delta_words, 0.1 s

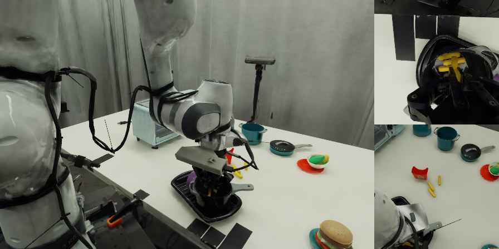R 73 434 523, 0 100 0, -81 0 59, 10. Camera 496, 0 37 93, 100 0 0

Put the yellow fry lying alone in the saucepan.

R left 3 up 29 tipnear 1 ccw 1 tipleft 1 open 15
